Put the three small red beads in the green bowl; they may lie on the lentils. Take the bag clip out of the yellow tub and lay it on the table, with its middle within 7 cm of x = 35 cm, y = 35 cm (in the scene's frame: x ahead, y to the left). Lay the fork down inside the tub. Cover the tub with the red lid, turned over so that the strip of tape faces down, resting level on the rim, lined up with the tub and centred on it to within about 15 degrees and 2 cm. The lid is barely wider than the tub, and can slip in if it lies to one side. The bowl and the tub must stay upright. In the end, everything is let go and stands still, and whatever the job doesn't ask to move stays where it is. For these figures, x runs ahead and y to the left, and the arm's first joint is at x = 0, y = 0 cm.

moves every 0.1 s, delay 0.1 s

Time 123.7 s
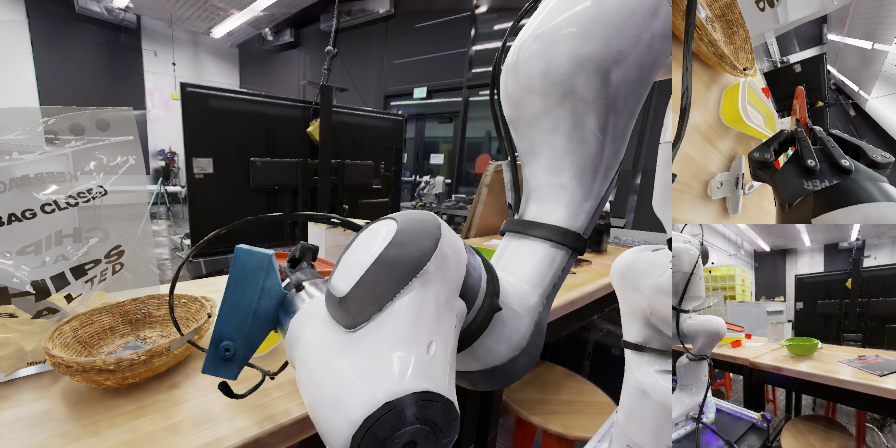C510 R483544370465506594524404515012e590461334

R486507497503500494490
R487507497503500495490
R488506498503500495490
R488506497503500495490
R489505498503500495490
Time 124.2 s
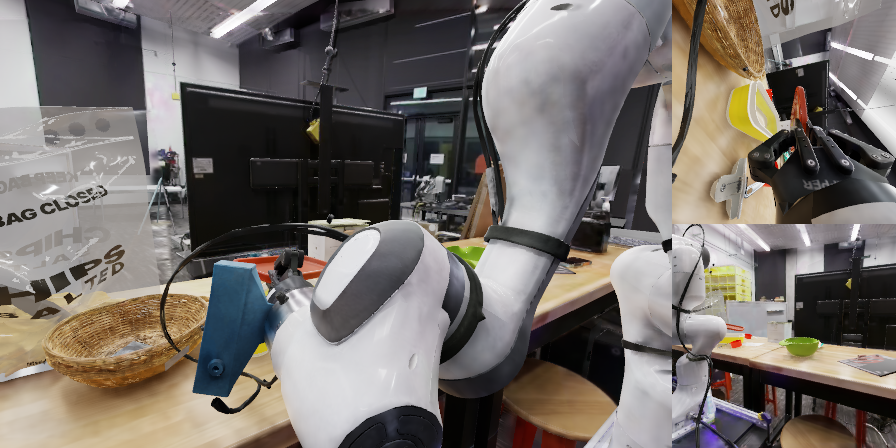C510 R479546369464506593516402513012e587462336

R491504498502500497490
R494502499
R496501500
R497500500
R497500500
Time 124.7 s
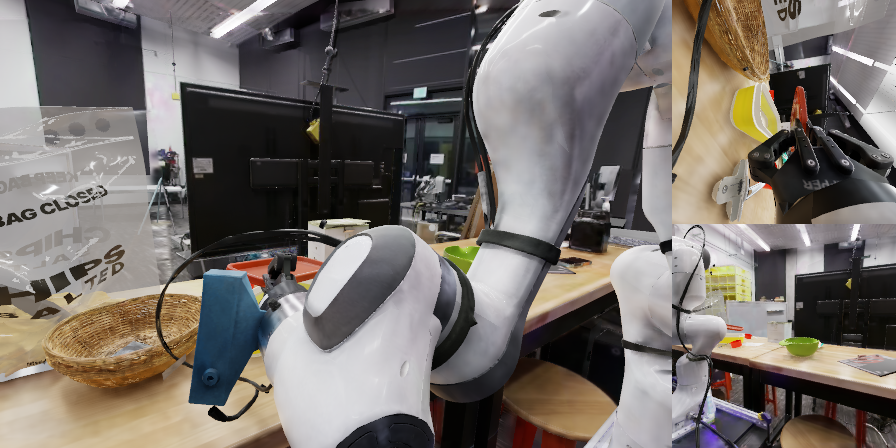C510 R477547369463506593513402512012e585463336

R497500500
R497500500
R498501500
hold
hold
hold
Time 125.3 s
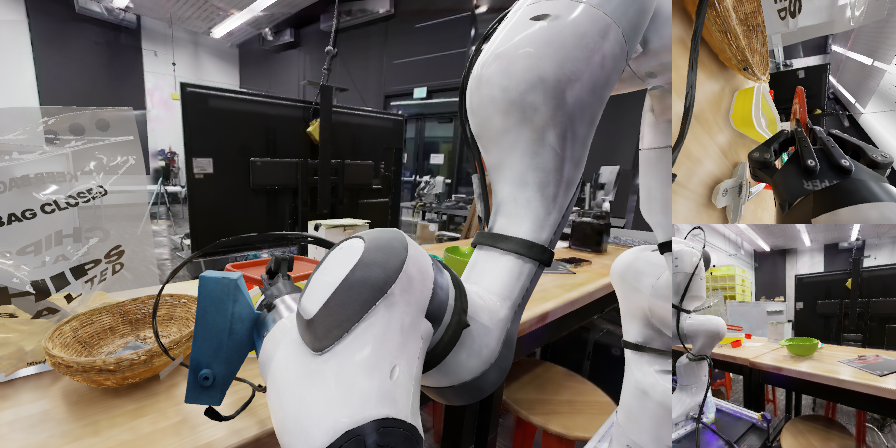C510 R476548369464506593513401511012e583463336

R500499499
hold
hold
hold
R497503499501499497490
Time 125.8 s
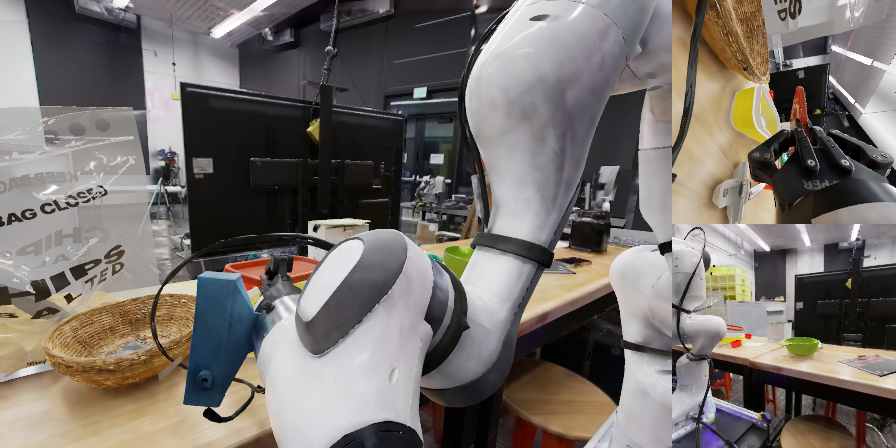C510 R476548369464505593513401511012e583464336

R493506498502499495490
R491508497502498494490
R490509497502499494490
R490509498502499495490
R490509498502499495490
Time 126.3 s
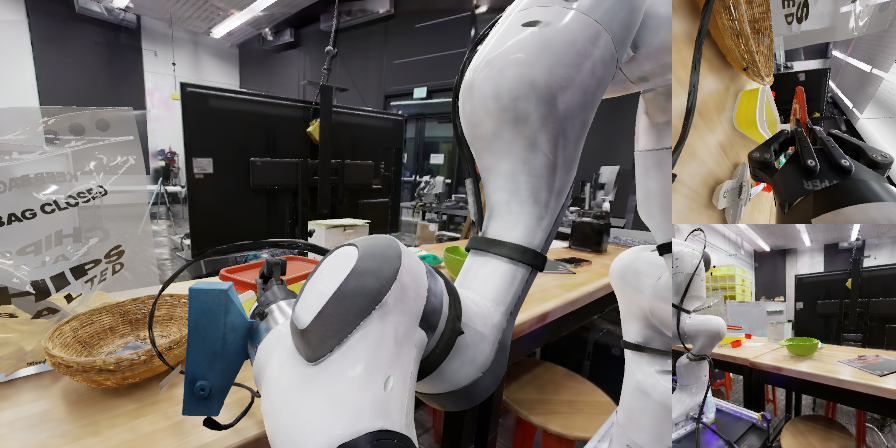C510 R474549368462505593507401509012e581465337

R490509498502499495490
R491508498502499495490
R494506498501499496490
R496503498
R498501499
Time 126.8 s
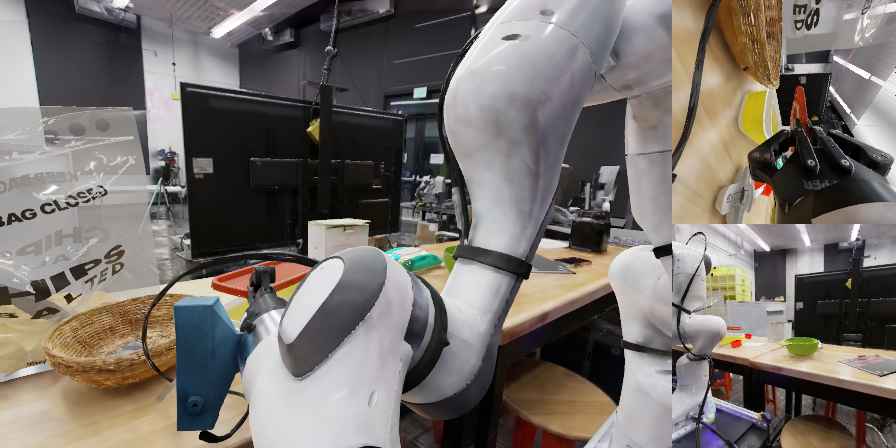C510 R471552368461505592502400507012e578466338

hold
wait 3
R500508501
R501514502498500501490
R501517503
R501518504498500502490
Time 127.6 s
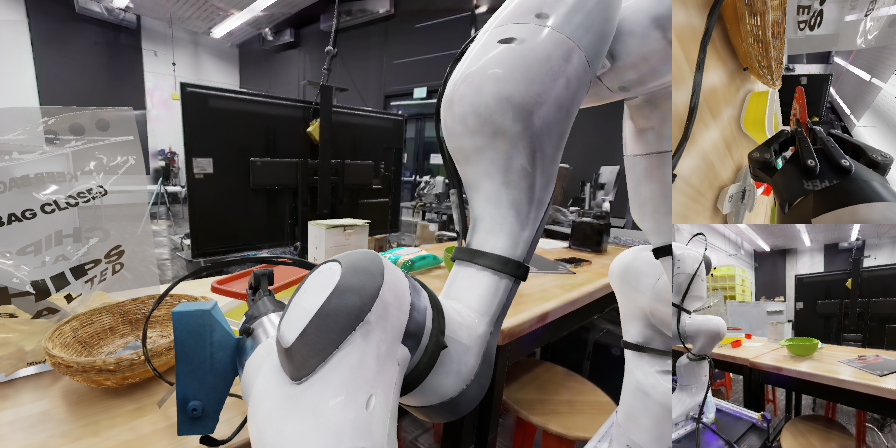C510 R471553368461506592500400506012e577467338

R501514503498500503490
R502511504498500503490
R502509504498500503490
R503509505498500503490
R503508505498500503490
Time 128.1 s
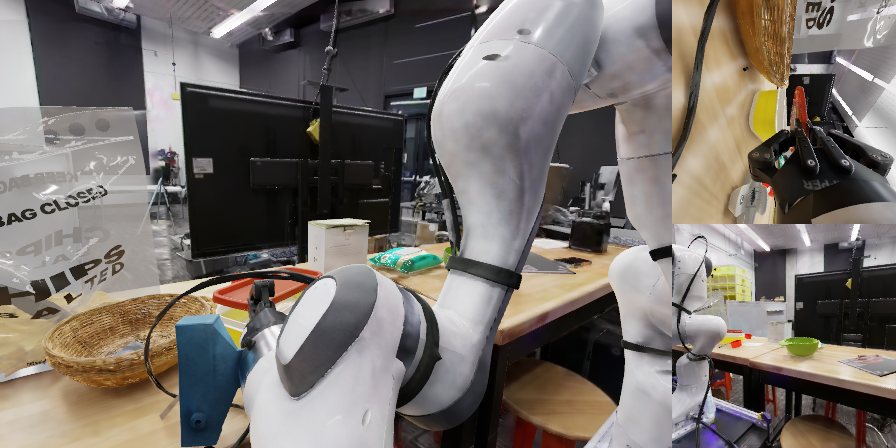C510 R471557369462507592499400507012e575468339

R503507504498500503490
R503505503498500503490
R503504502498499503514
R503503501498499503510
R503503501498499503510
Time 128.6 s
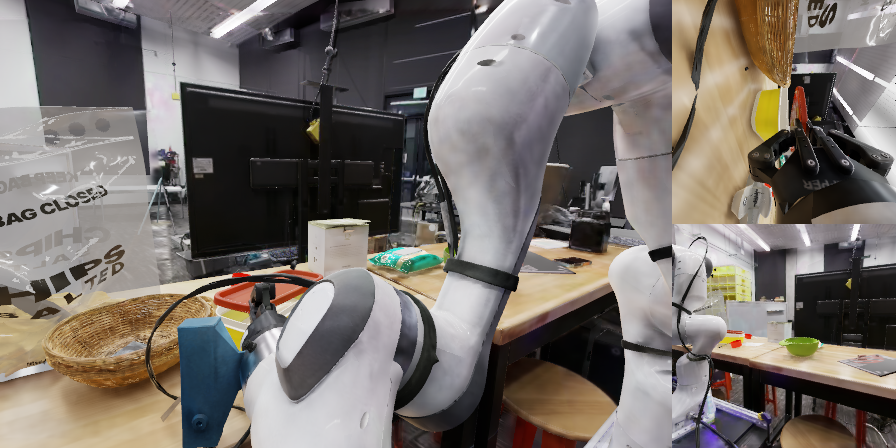C510 R471558370462507592500400508016e574468339

R503503502
R503503502
R502502502
hold
hold
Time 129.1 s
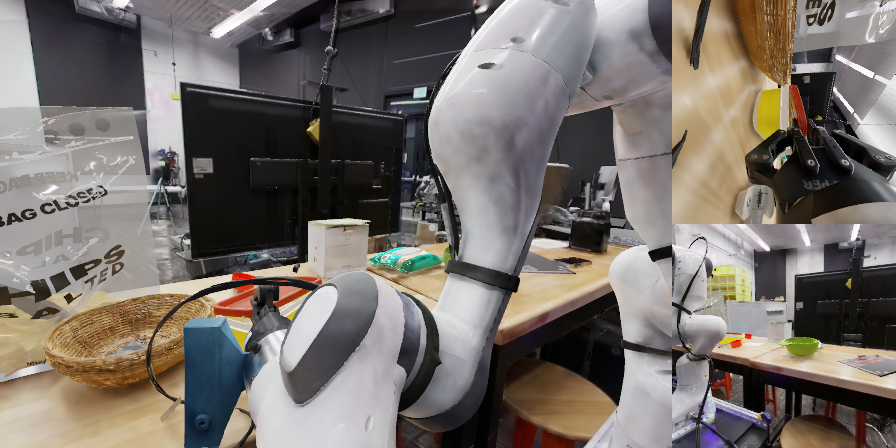C510 R472559370461507592503400509022e574468339

hold
hold
hold
R501499500495500502500
R501499500489500505500
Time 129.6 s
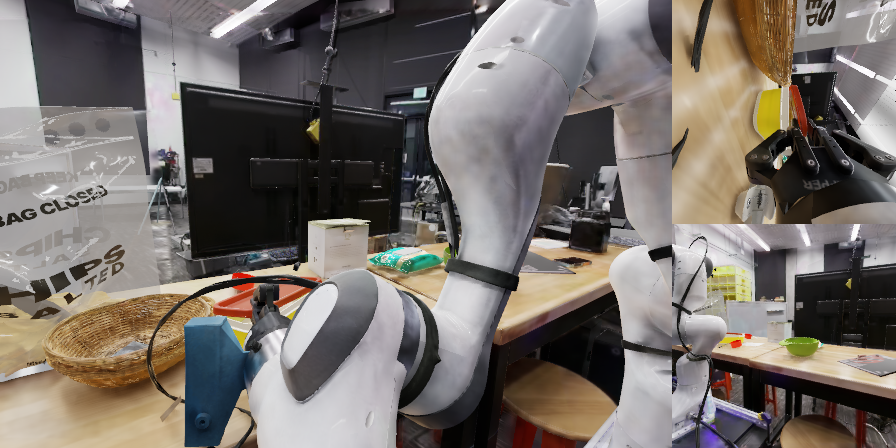C510 R472560370461508592503401510022e575468339

R502498501485501507500
R505498502482501508500
R507498501487502505500
R508498500492502503500
R508499498496503501500
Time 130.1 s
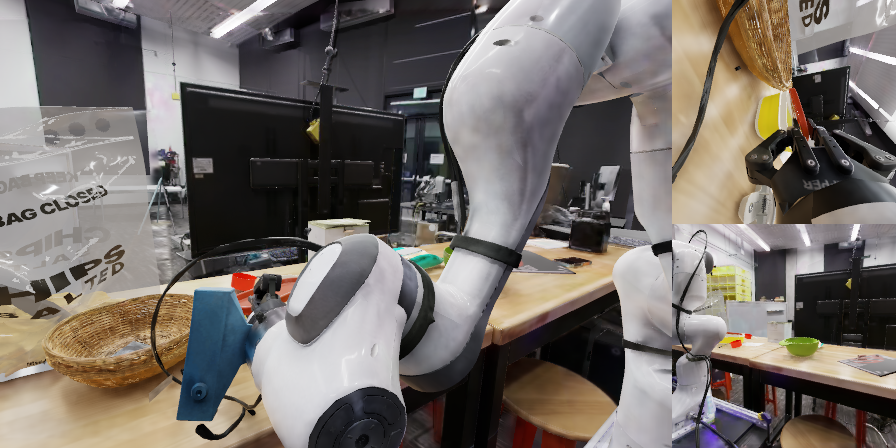C510 R471559371458519589510404525022e580465339

R507501497498503501500
R506501498
R505501498
R504499499
R503498500
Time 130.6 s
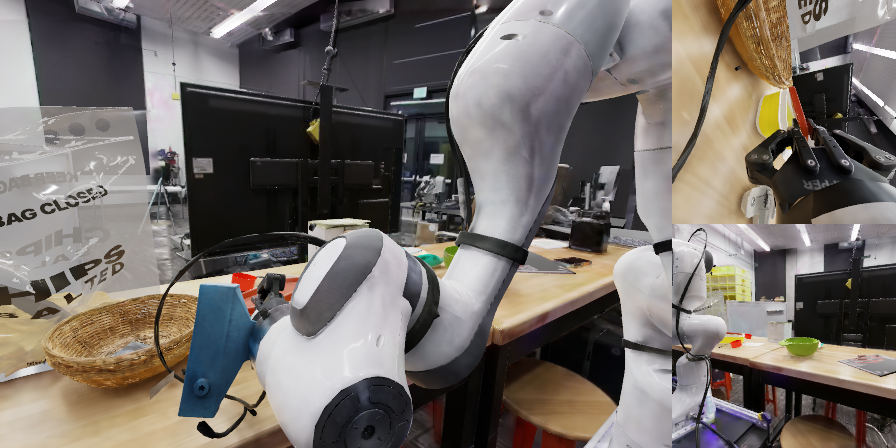C510 R472560370459521589511405528022e582464339

R502497501
R501497501
R500497501
hold
hold
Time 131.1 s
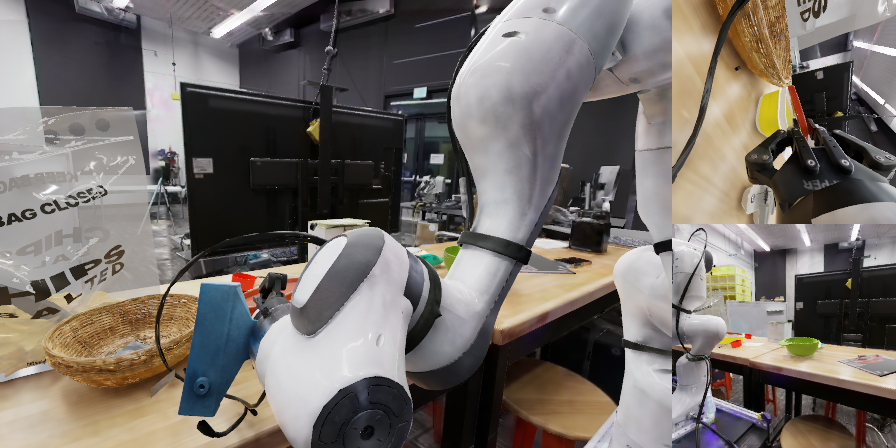C510 R473559370460521589512405528022e582464339

hold
hold
R497501496
R495501492
R494501489
R492502487
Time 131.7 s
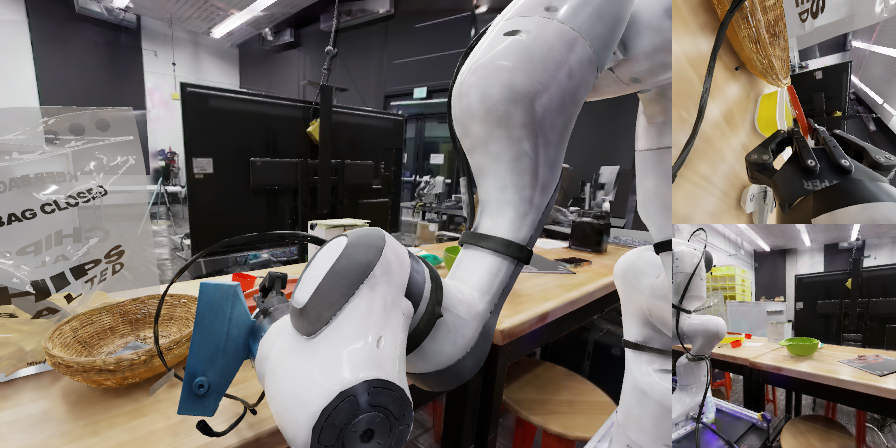C510 R473559370460520589512405527022e582464339

R491504486
R490505485
R489506484
R489507484
R488507483
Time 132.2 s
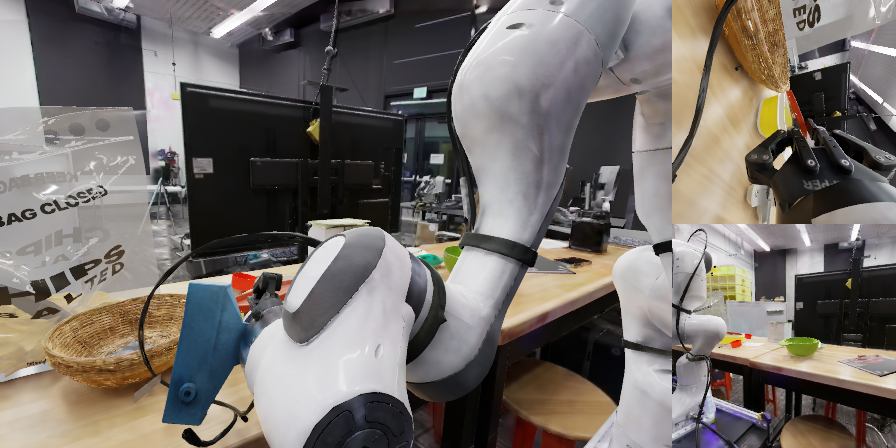C510 R471558365459520589514405527022e581465338

R487506482
R486506480
R485505479500500497500
R486497481497500498500
R488489483494500499500
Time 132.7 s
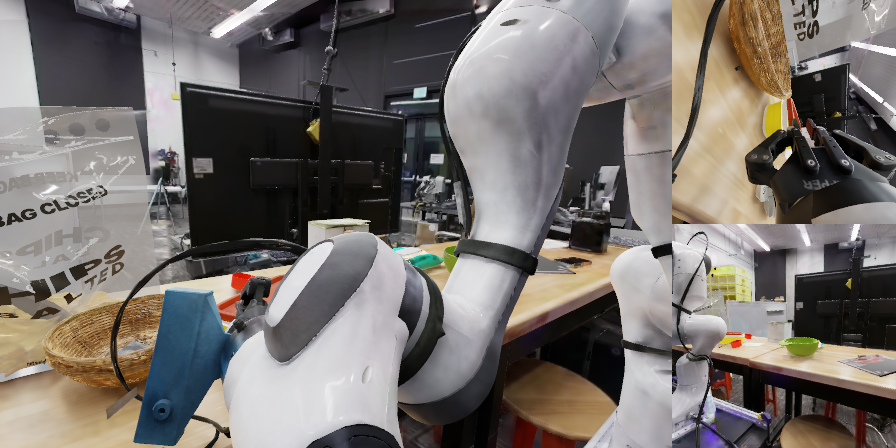C510 R468557359459520589514405528022e578466337

R490477488490500502500
R491468490487499504500
R493458495483498505515
R496451498480497507515
R499446501479497508525
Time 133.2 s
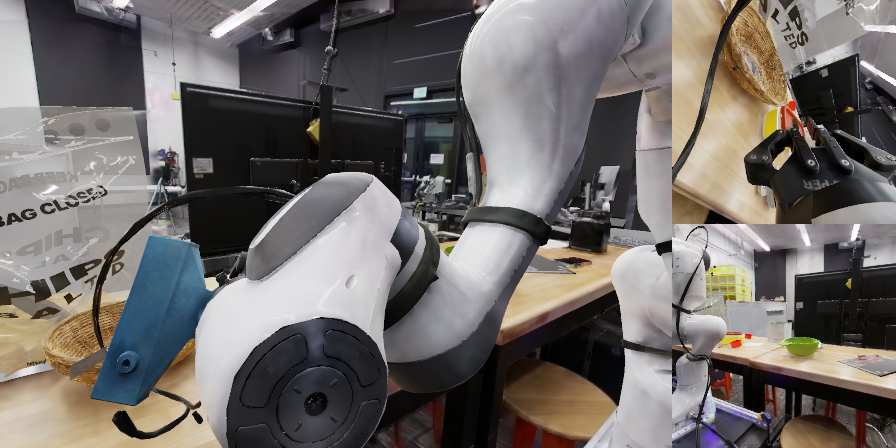C510 R465549355460531586522412541029e584463336

R501443502479496509516
R502460502485496506513
R502477502492496503506
R503495502497497500500
R501506501498497498500
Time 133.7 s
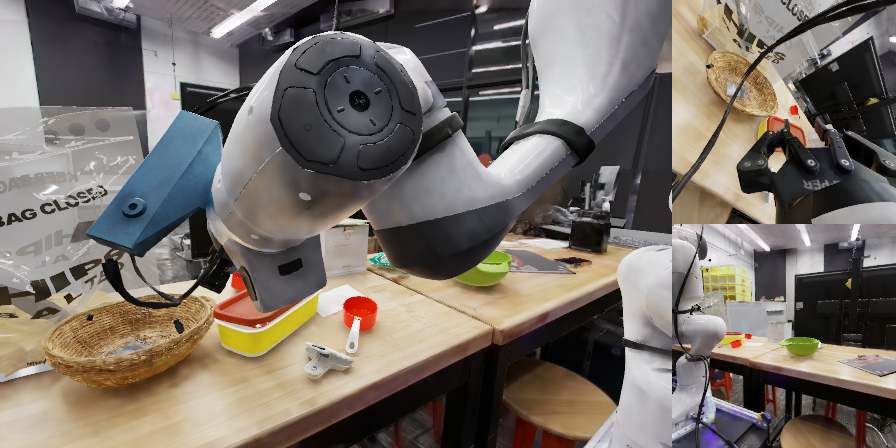C510 R465531355455542579531424558050e600458332

R500508501498497498500
R498506501498497498500
R499503502499498498500
hold
hold
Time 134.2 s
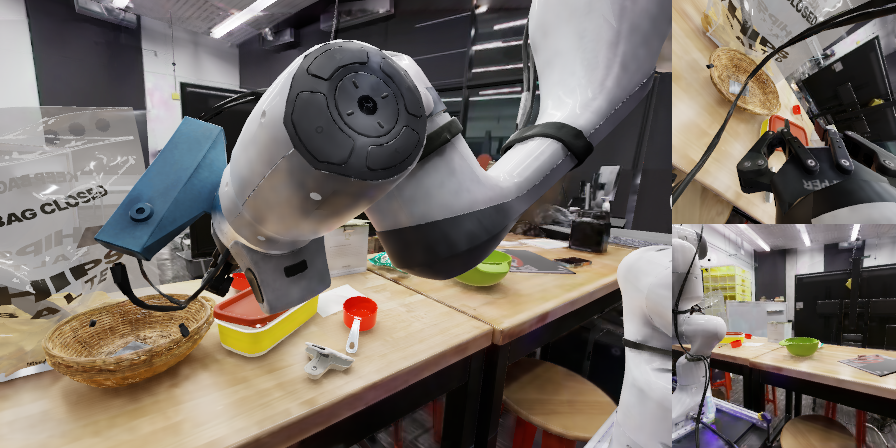C510 R465533356454544577528425560050e601458332

R501498499
R501498499
hold
hold
hold
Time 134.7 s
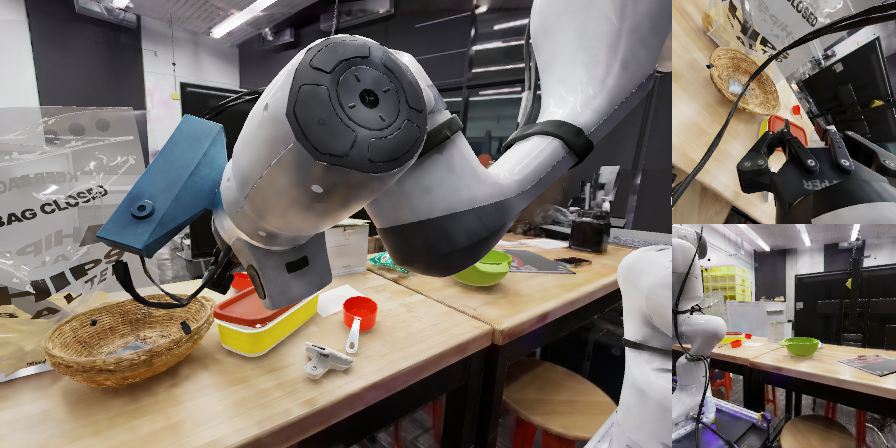C510 R465533356454544577527425560050e602458332

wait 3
R509494510498500499509
R519488519497500498509
R527481528496500497507
R523482522
R526481523498499499510
R528483524497499498510
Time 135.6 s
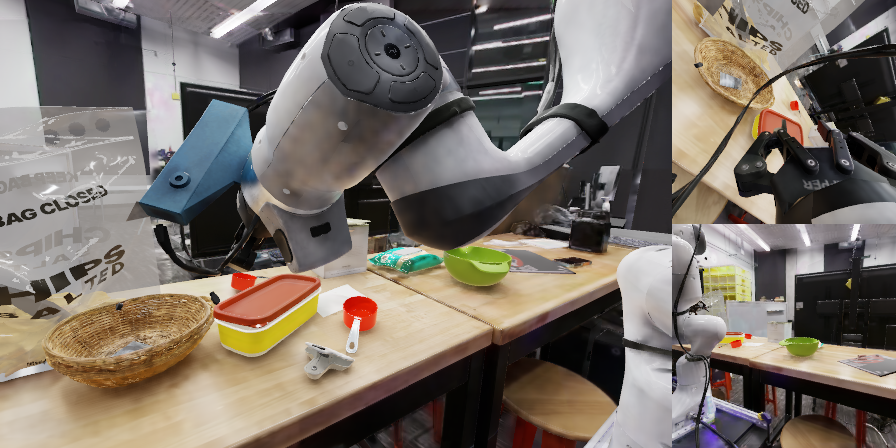C510 R471528362456549575526427563060e610457330

R532483529496499497508
R525487523497500497500
R526486524498500497509
R527487524497499497509
R528487526496499496507
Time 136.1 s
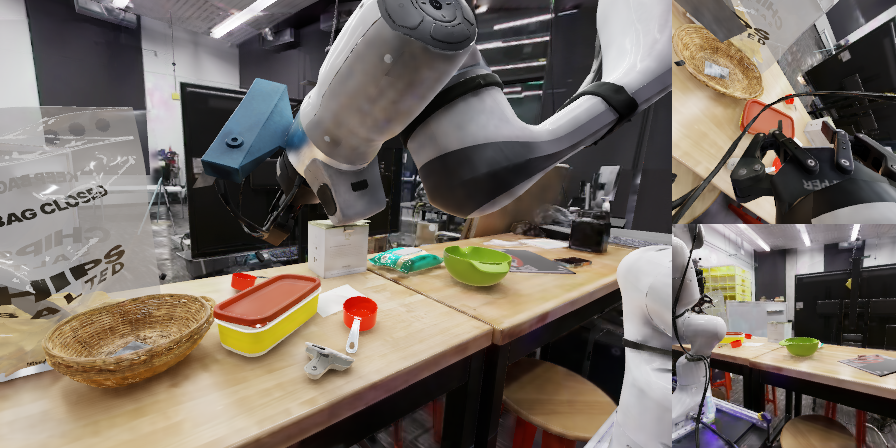C510 R480522371457554572524429567075e622458328

R524489521497499497500
R521490517498499497510
R518493513498499497510
R516495512498500497507
R514496511
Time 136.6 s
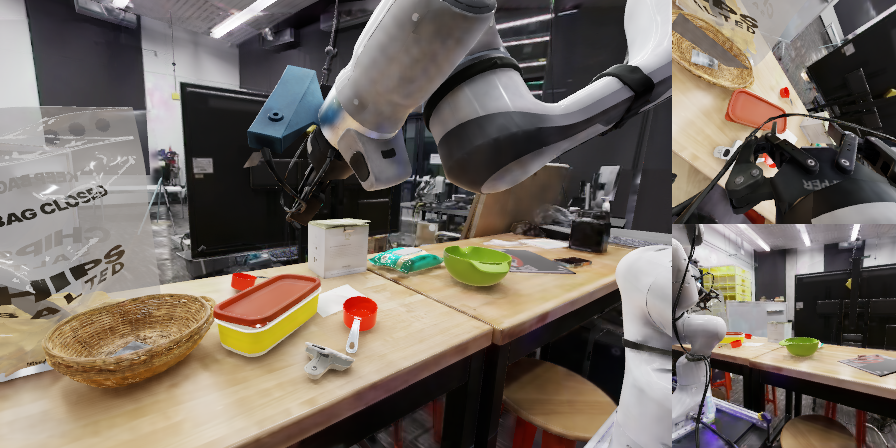C510 R489516379458559570521432570088e631459327

R511497509
R509499507499499498500e508501510
R507500506e507500512
R507500506
R507499508500500497500
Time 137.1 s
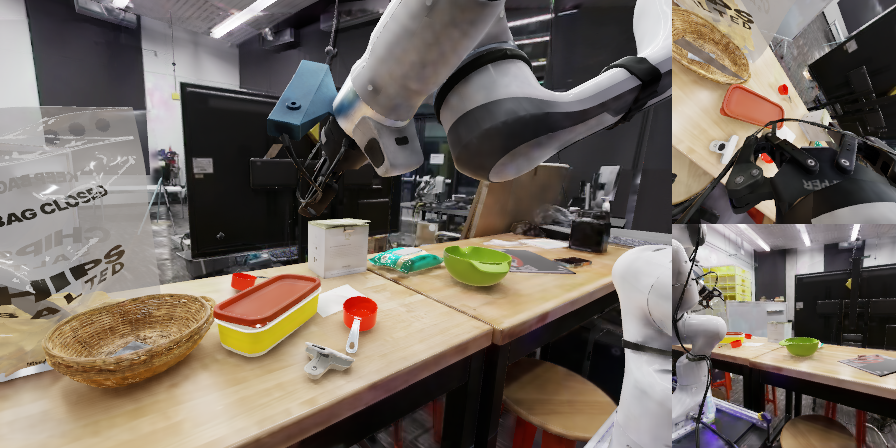C510 R492514382458561568521434572088e636460328

R507498508501500497500
R506500506
R504501503e501500507
R503503501e500499507
R503503501
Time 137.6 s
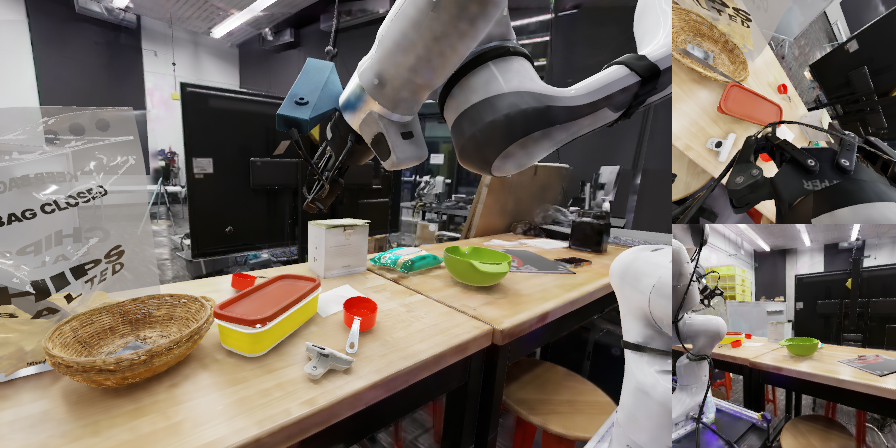C510 R494513384458562567520435573088e638460330

R503502503502502497500
R503502504502502497500
R502501504502502498500
R500500503
R499499502
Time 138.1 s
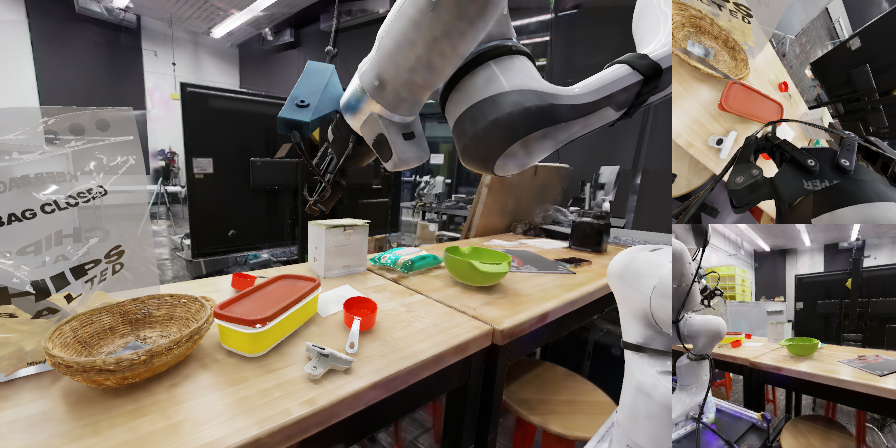C510 R495514384460562567519434573088e638460331

R498499501
R497499501
R497499500
R497499500
R497499500
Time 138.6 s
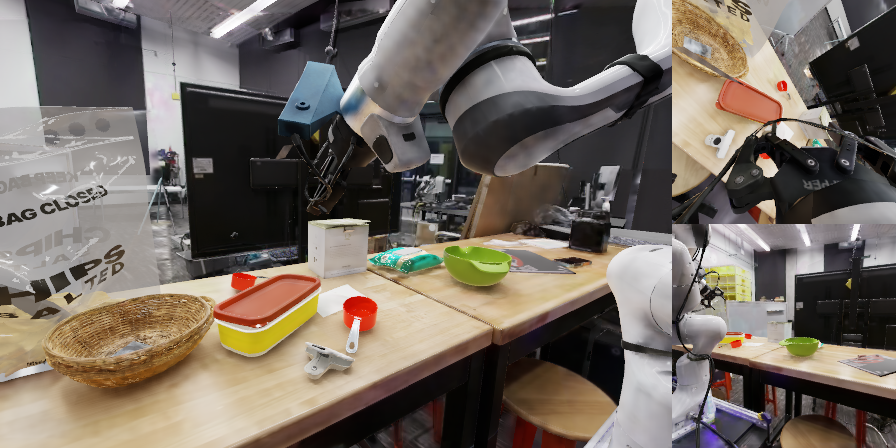C510 R495514384460562568519433572088e638460331

R497500500
R497500500
hold
hold
hold
hold
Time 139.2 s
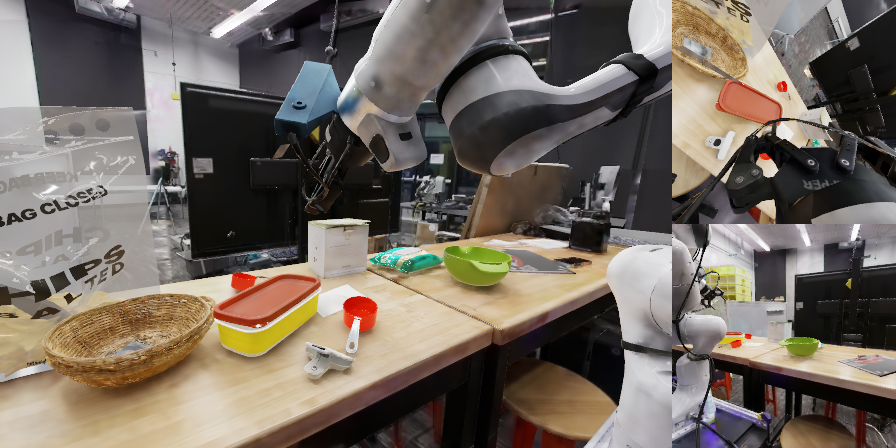C510 R494514384460562568519433572088e637460332

hold
hold
R498510496494505499500
R495520492489509498500
R491528487483513497500
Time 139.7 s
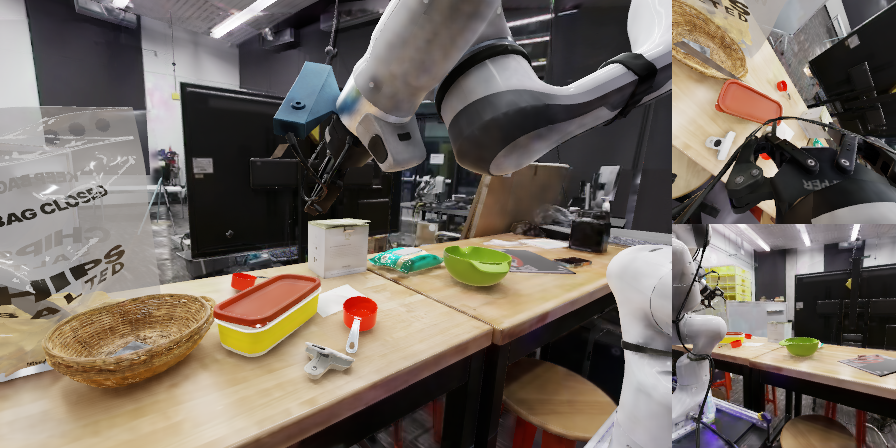C510 R495515384462563568521435573088e636459332

R487533484480515497500
R485534483479515497500
R484534483478516497500
R484533484478516496500e458496513
R485532484478516496500e459497513
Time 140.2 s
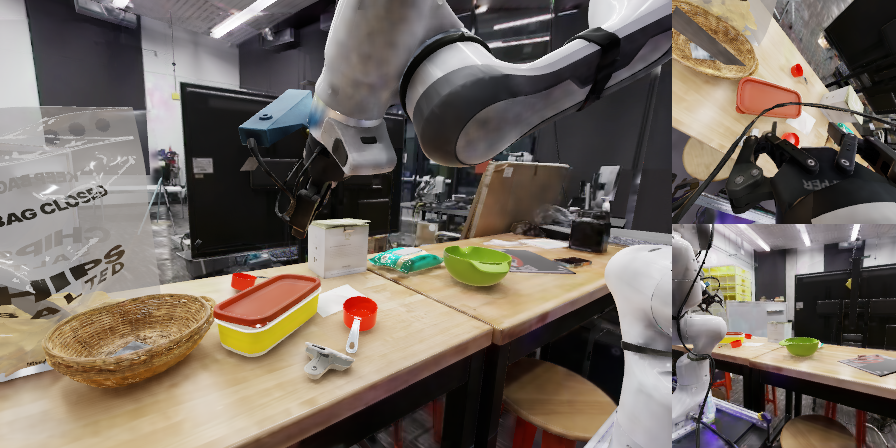C510 R492526379476578557534452581088e625457335

R484532484478516497500
R485532485478516497500
R485531485478516497500
R485530485478517497500
R485529485478517497500
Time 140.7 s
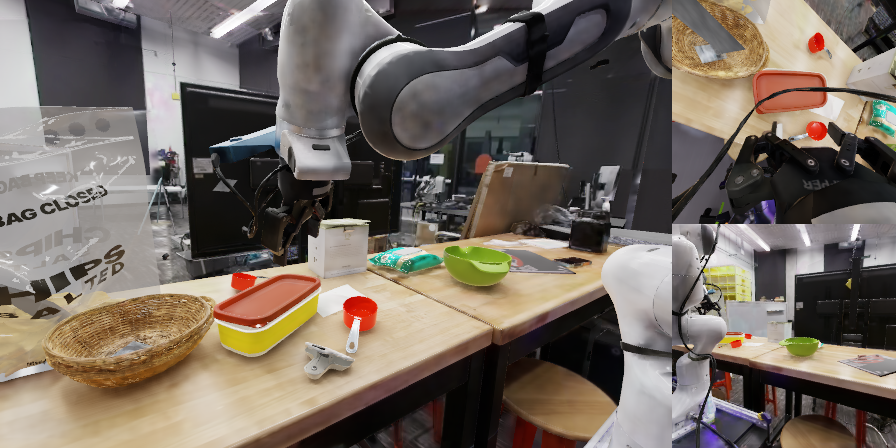C510 R487539373489591539549471582088e612457339

R484529485478517497500
R488519490484512498500
R488517491485511499500
R490515490486510499500
R491514490485510500500
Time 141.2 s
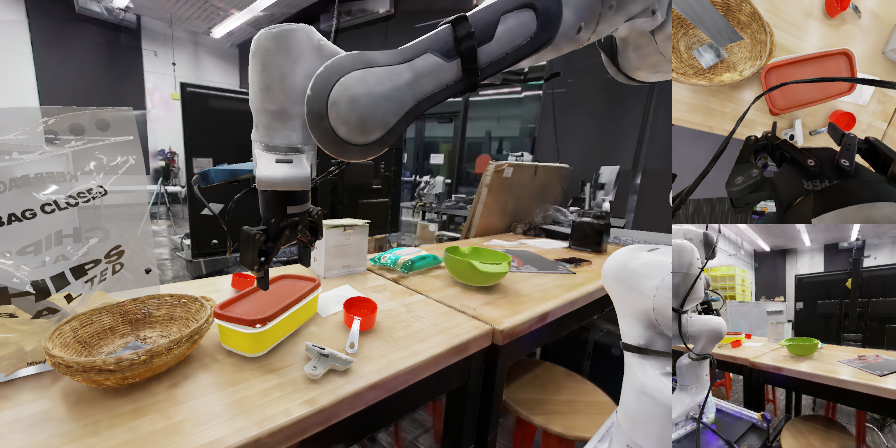C510 R483549368497598521563486577088e601458341

R492508494489507500500
R493506496490507500500
R493505496491506500500
R494505495491506500500
R494505496491506500500
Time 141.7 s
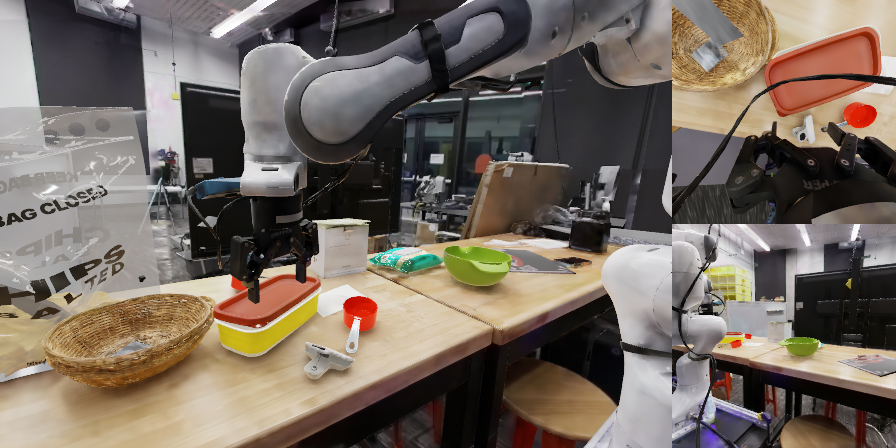C510 R481554365500599510569493572088e596459342

R494505497491506501500
R494504498491506501500
R494503499492505501500
R495500500494504501500
R496498501495503501500
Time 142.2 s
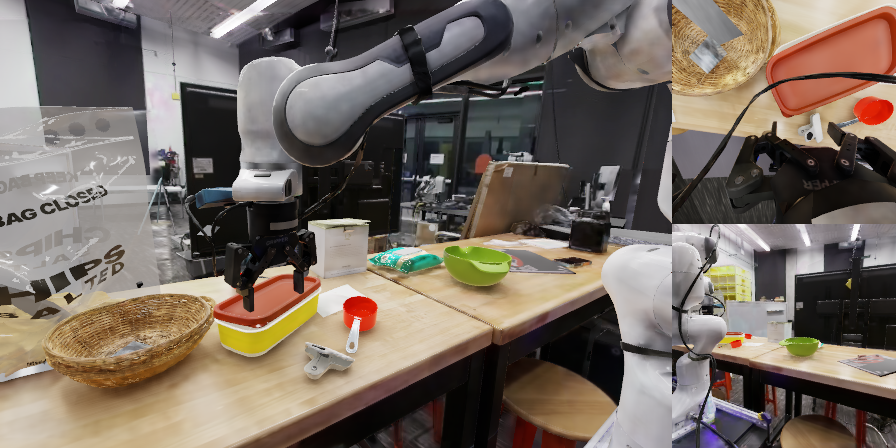C510 R480557364501600503573497569088e593460343

R497496501496502501500
R497495501496502502500
R497495502496501502500
R498495502496501502500
R498496503497501501500
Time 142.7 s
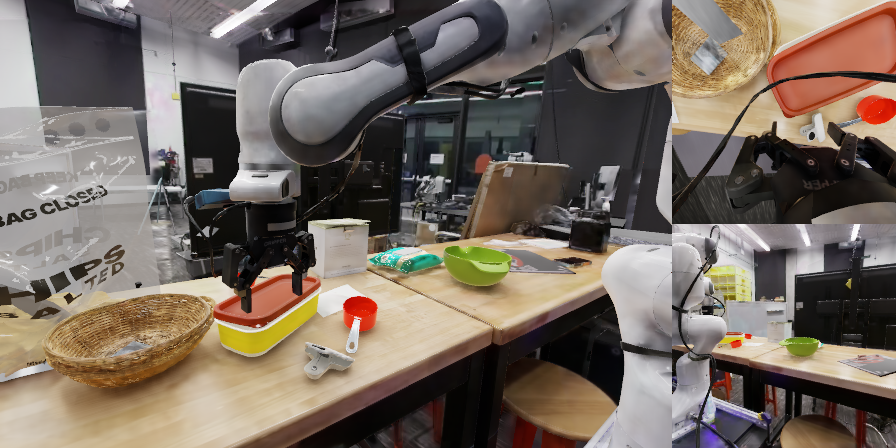C510 R479557363501600501574498567088e592460343

R499497502
hold
hold
hold
hold
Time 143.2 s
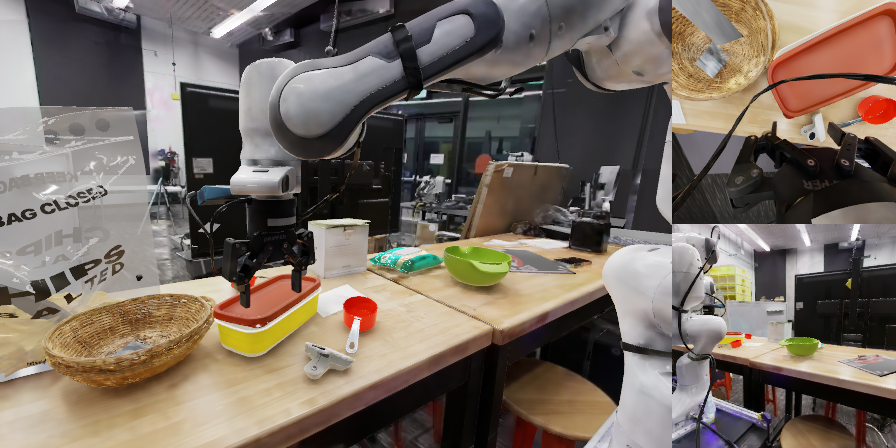C510 R479556364500600499575500566088e592460343

hold
hold
R500509501
R499516501500499500500
R499520502
R498522502
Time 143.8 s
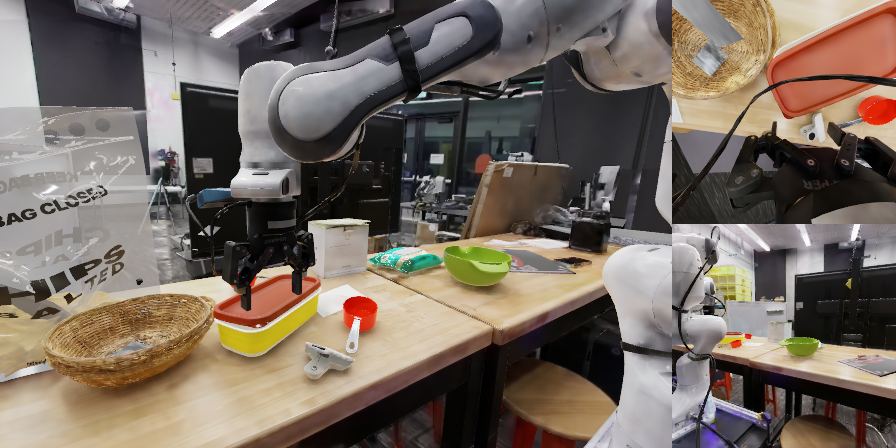C510 R479558364502600499574500567088e592461343

R497521502
R496519502501500503500
R496516502501500503500
R497515502501499503500
R498513502501499503500
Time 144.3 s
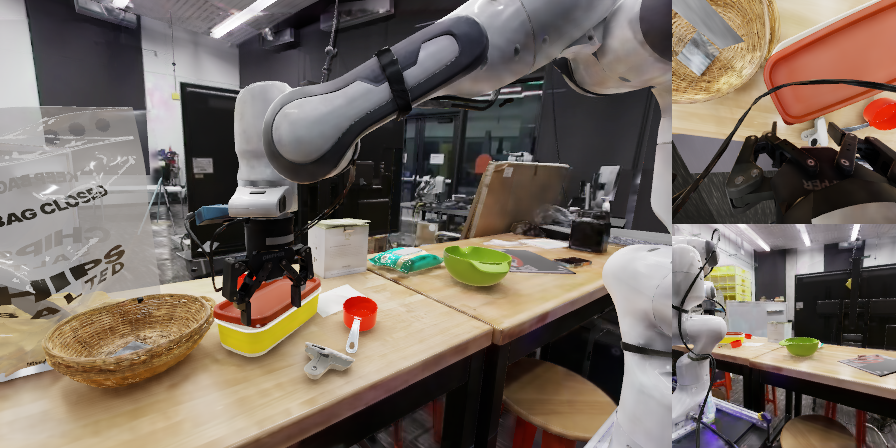C510 R479563364503600498574499568088e589462344

R498512502501500503500
R498512502501500503500
R498509501501500503500
R498507501501500503500
R498505501501500504500
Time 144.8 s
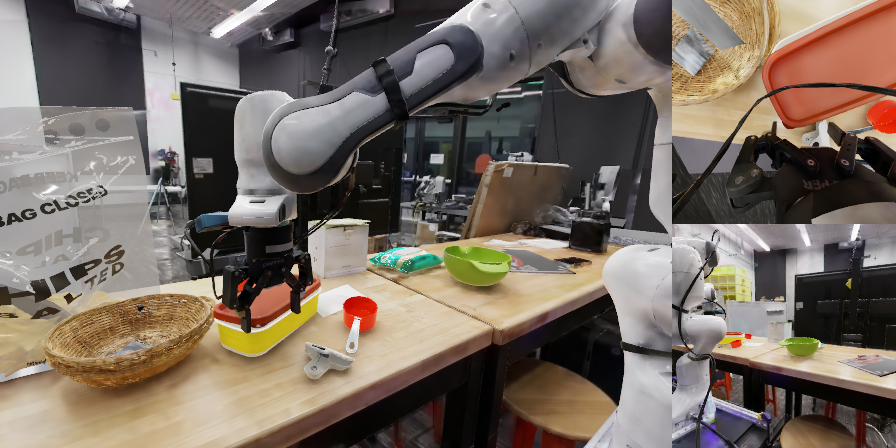C510 R479566364503600498573499568088e588462344

R498505501501500504500
R499505501501500503500
R501504501
R501501501
hold
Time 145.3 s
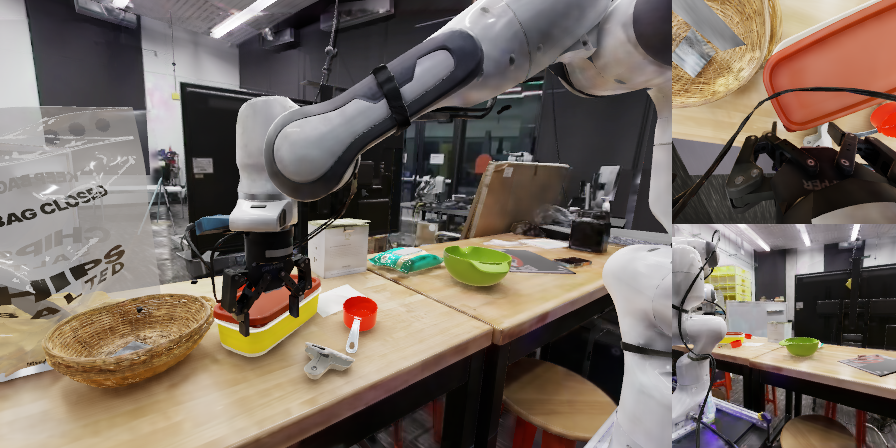C510 R478568365501600499573500568088e588462344

R501498500
R502497500
R502497500
R502498500
hold
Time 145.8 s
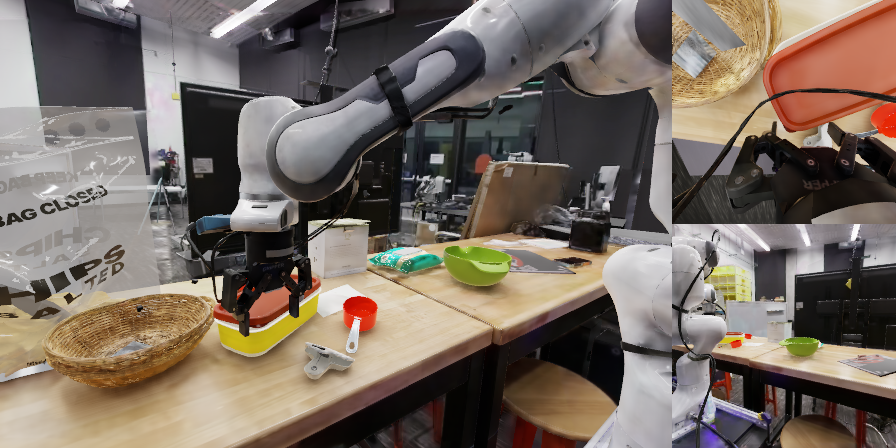C510 R478568365500600499573500568088e588462344

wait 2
R498500503
R495500505
R494500507
R492500509500501500500
R491500509
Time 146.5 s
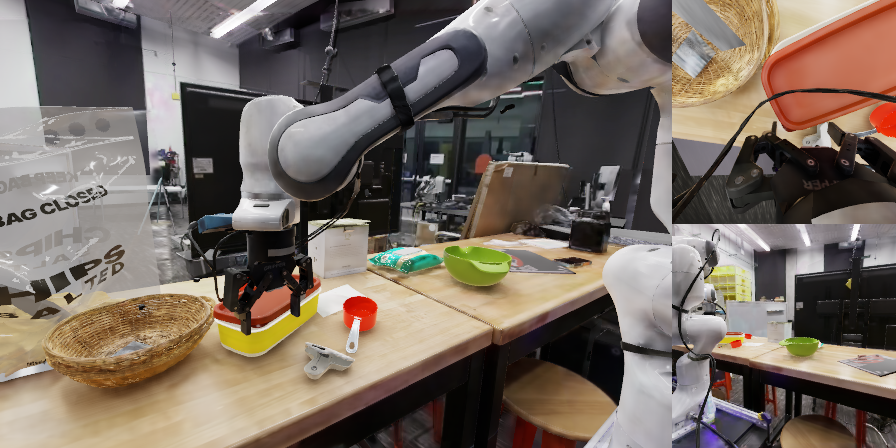C510 R479567365500600499574500568088e589462344

R489500509500502500500
R488500508
R487501508500503500500
R486502508500504500500
R486503509500504499500
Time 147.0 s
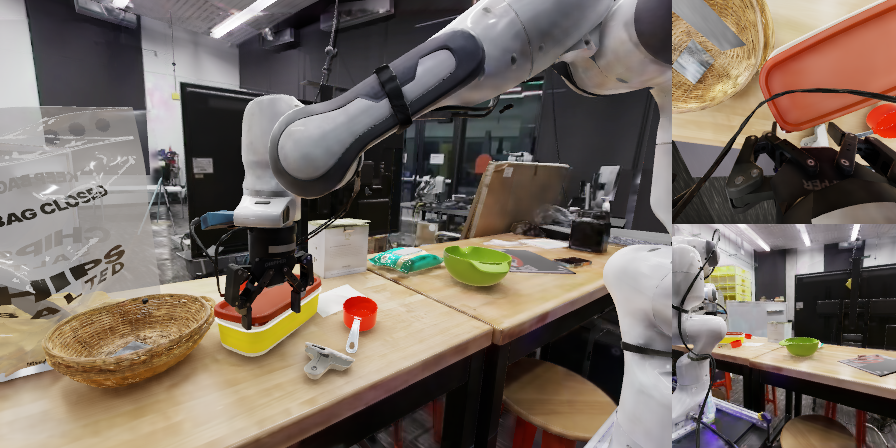C510 R478567367500600499575501567088e588462344

R487504508500504499500
R488504506500503499500
R489504504500503499500
R489503502500503499500
R489503502
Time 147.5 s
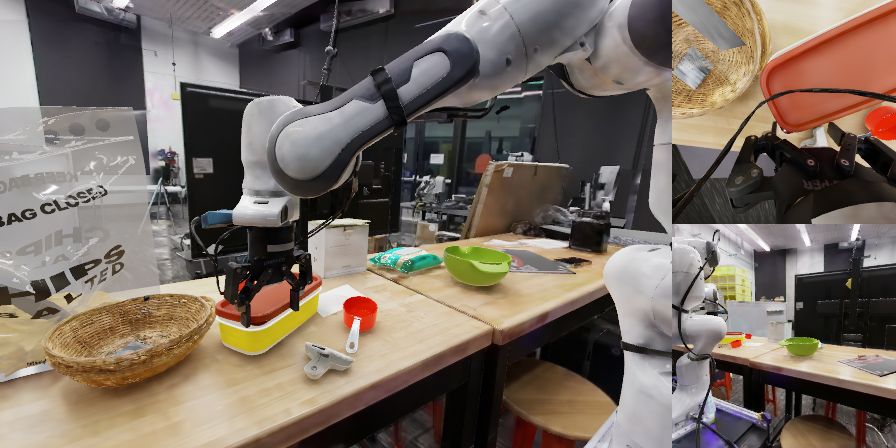C510 R477567369499600499575501566088e587462345

R490503502
R491503502
R494503501
R497501500
hold
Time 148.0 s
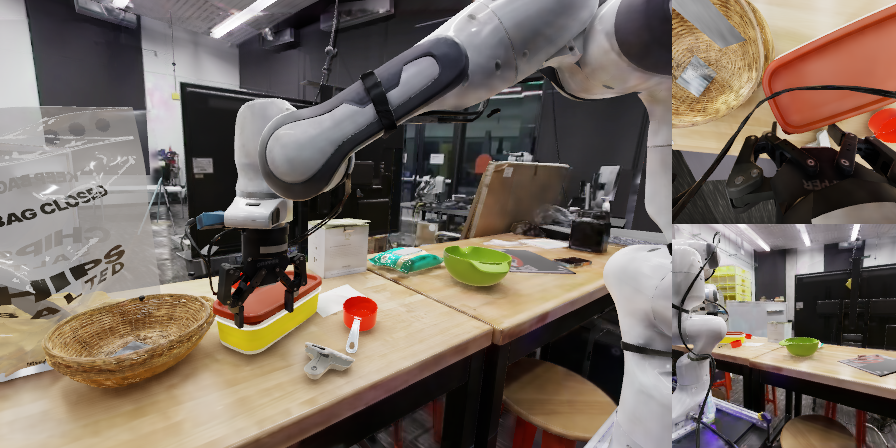C510 R474568370499600500577501564088e585463345

R503498499
R504498499
R504498499
R503499499
R503499499
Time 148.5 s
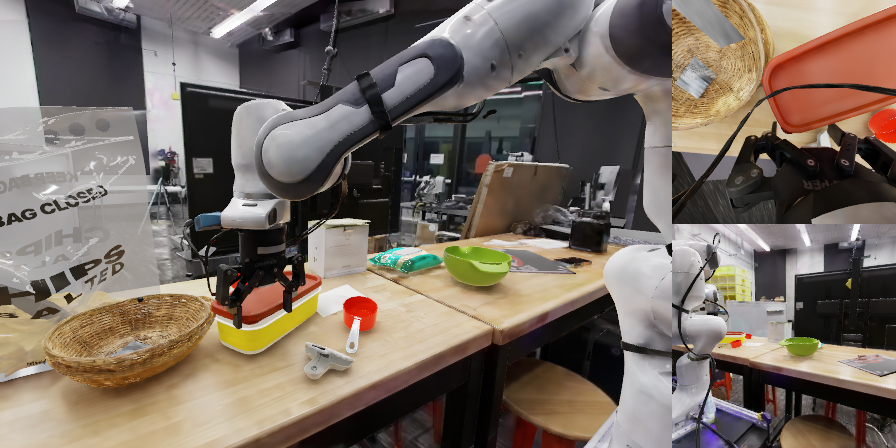C510 R474568370500600499577500564088e584463345

R502498499
R502498499
R502498499
R502498499
R502499499
R502499499
R502500499
R502501499
R502501499
